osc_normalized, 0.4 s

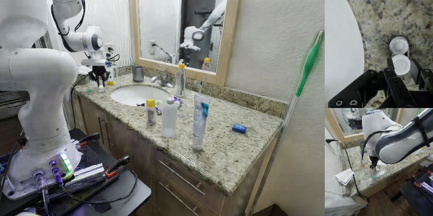R 423 428 42, -1 -1 -100, -67 74 0, 30. Camera -87 -574 398, 66 60 -44, 68 -74 1

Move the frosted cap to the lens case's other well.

[-0.002, -0.001, 0.004, 0.000, 0.000, 0.000, 1.00]
